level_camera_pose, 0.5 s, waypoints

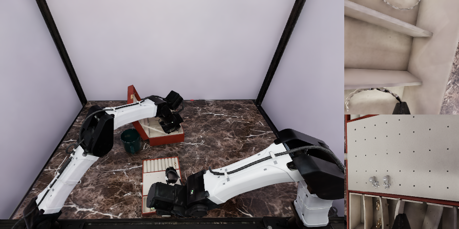R -29 617 252, -36 85 38, 93 34 12, 2. L 22 607 605, 33 88 34, 83 -44 34, 2. Camera 652, 0 65 76, 100 0 0
R493654313464585538593534512002 L506652401533588534583456534002

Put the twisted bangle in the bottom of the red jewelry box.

R493654313463585538593534513000 L505651401533588534583455534000
